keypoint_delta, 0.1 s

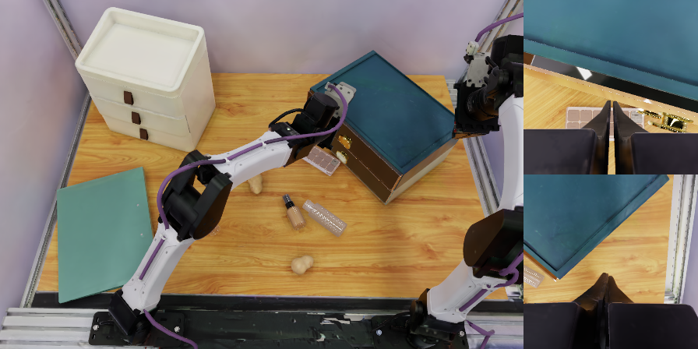R 408 693 511, 4 88 48, 100 0 -8, 0. L 174 844 628, 51 51 69, 80 1 -60, 0. Camera 960, 0 86 51, 100 0 0

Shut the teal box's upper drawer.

R500500500500500500500500500 L511500503504496499505496499
